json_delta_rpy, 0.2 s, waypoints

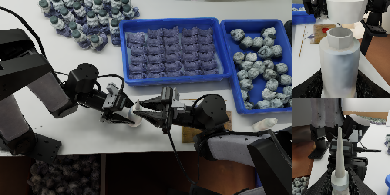R 174 18 142, -15 99 -4, 99 14 -8, 24. L 173 31 58, -1 -97 -24, -100 0 5, 45. Camera -3 -3 700, 36 2 -93, 30 -95 9

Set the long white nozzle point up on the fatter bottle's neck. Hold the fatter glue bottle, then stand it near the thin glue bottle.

{"right": {"position": {"x": 5.0, "y": -1.3, "z": 6.2}, "rotation": {"roll": 2.2, "pitch": -2.8, "yaw": -0.6}, "grip": 0.00}, "left": {"position": {"x": 2.7, "y": -1.0, "z": 6.2}, "rotation": {"roll": -1.2, "pitch": -1.4, "yaw": 0.3}, "grip": 0.00}}
